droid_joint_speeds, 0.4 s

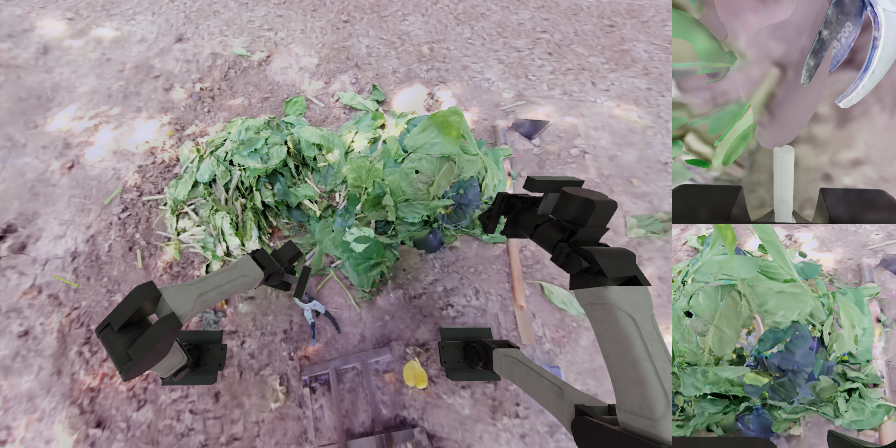R joints 0 74 71 -40 0 0, 342 -412 270, 73 -1 -68, -1 -100 0, 74. L joints -47 112 65 -43 0 60, 235 211 25, -1 1 -100, -96 29 1, 12. Camera 133 7 838, 32 -2 -95, -1 -100 2

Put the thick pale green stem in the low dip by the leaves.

[0.00, 0.00, 0.00, 0.00, 0.00, 0.00, 0.00, -0.01, -0.24, 0.54, -0.79, 0.01, 0.00, 1.00]
